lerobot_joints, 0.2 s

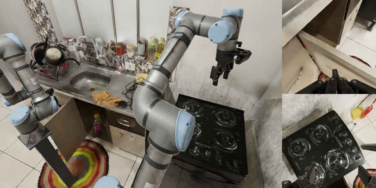R joints -93 -122 -26 -125 80 105, 632 -572 1143, -6 -17 -98, -95 31 0, 87. L joints -11 -115 -144 -32 62 129, 306 566 587, 41 -40 -82, -70 -71 0, 1. Camera -116 -616 1628, 62 43 -66, 57 -82 0
{"right_j1.pos": -93.0, "right_j2.pos": -121.7, "right_j3.pos": -26.1, "right_j4.pos": -124.8, "right_j5.pos": 80.4, "right_j6.pos": 105.2, "right_grip.pos": 100, "left_j1.pos": -11.1, "left_j2.pos": -114.7, "left_j3.pos": -144.4, "left_j4.pos": -31.9, "left_j5.pos": 61.8, "left_j6.pos": 128.6, "left_grip.pos": 1}

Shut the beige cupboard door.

{"right_j1.pos": -93.0, "right_j2.pos": -121.7, "right_j3.pos": -26.1, "right_j4.pos": -124.8, "right_j5.pos": 80.4, "right_j6.pos": 105.2, "right_grip.pos": 100, "left_j1.pos": -11.1, "left_j2.pos": -117.1, "left_j3.pos": -144.0, "left_j4.pos": -30.3, "left_j5.pos": 62.0, "left_j6.pos": 129.5, "left_grip.pos": 0}
